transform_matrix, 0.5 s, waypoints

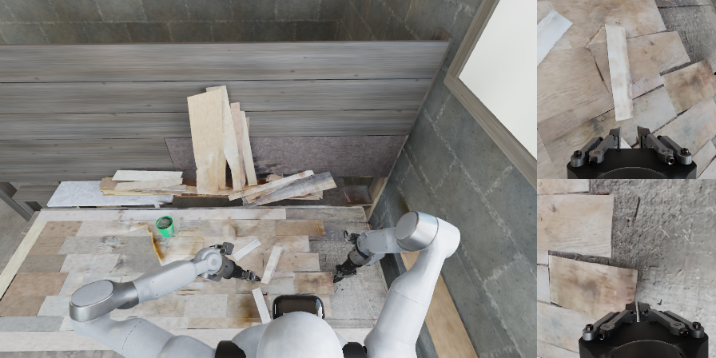R 387 -237 28, -12 32 -94, 8 -94 -33, 4. L 382 99 63, 11 -57 -81, -37 -78 50, 23. Camera -97 48 1228, 67 0 -74, 0 -100 0
right matrix: 0.990 0.075 -0.115 0.387 0.108 -0.943 0.316 -0.237 -0.085 -0.325 -0.942 0.028; gripper: 0.004
left matrix: 0.922 -0.371 0.112 0.382 -0.245 -0.782 -0.572 0.099 0.300 0.500 -0.812 0.063; gripper: 0.023

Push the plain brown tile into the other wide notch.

right matrix: 0.990 0.137 -0.042 0.371 0.143 -0.956 0.257 -0.196 -0.005 -0.261 -0.965 0.041; gripper: 0.010
left matrix: 0.895 -0.421 0.145 0.378 -0.283 -0.789 -0.545 0.168 0.344 0.447 -0.826 0.071; gripper: 0.034
